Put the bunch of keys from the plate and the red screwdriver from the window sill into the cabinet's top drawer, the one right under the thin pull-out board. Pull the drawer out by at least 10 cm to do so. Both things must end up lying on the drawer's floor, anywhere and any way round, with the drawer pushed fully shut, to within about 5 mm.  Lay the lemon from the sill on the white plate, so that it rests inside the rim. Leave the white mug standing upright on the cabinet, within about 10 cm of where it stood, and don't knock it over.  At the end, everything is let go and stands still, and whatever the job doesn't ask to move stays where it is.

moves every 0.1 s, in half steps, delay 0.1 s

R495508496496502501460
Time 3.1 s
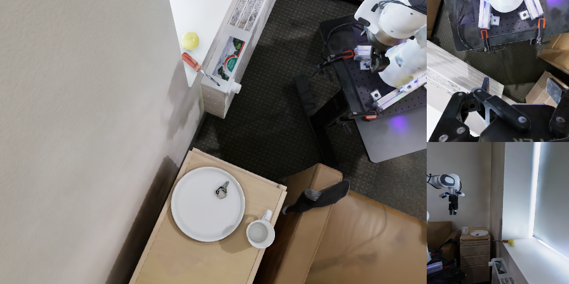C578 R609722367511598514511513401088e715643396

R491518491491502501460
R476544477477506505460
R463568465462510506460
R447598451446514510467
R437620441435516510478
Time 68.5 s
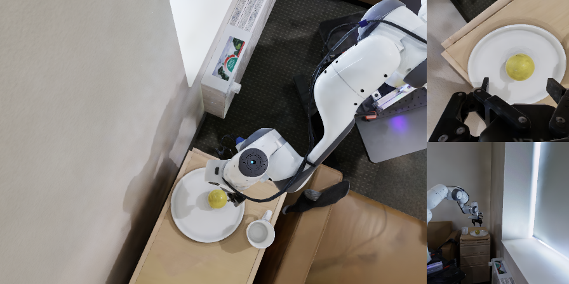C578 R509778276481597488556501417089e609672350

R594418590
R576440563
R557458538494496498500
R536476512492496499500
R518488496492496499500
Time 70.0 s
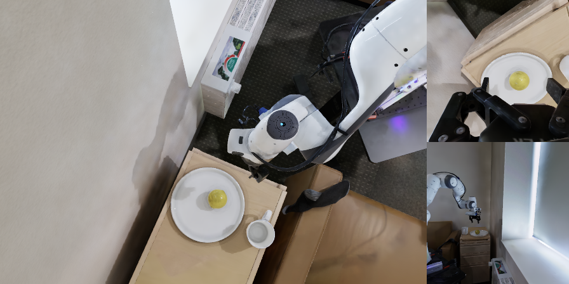C578 R524764291482598487557499418089e622650362

R497500497
R497502497
R496502499
R496502499
R496502499
R496504499
R498504499
hold
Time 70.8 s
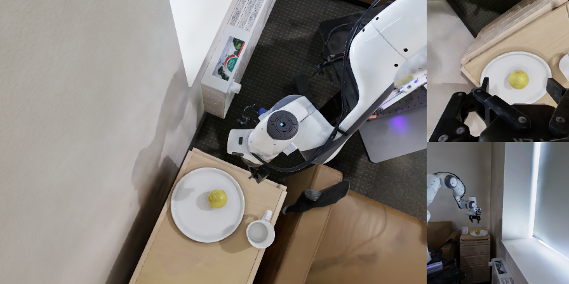C578 R523764290482597486557499418089e622650362

hold
hold
hold
hold
hold
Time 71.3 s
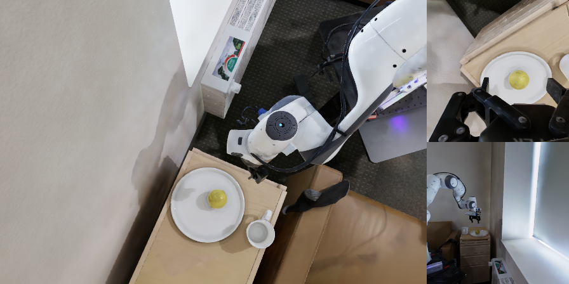C578 R523764290482597486557499418089e621651362

hold
hold
hold
hold
hold
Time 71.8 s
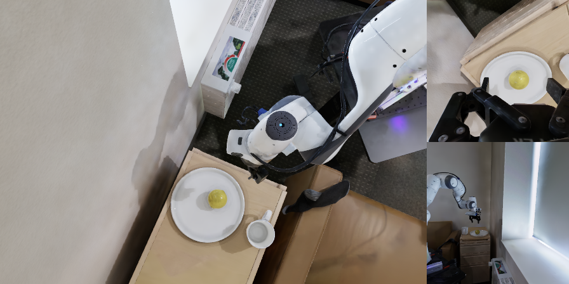C578 R523764290482597486557499418089e621651362

hold
hold
hold
hold
hold
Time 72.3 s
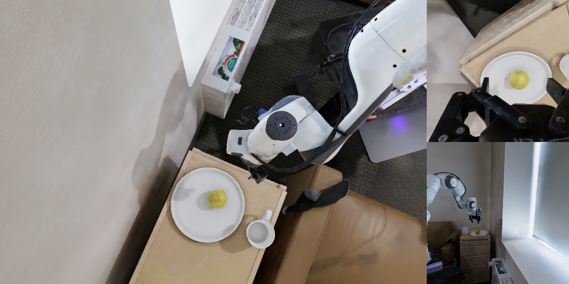C578 R523764290482597486557499418089e621651362

done
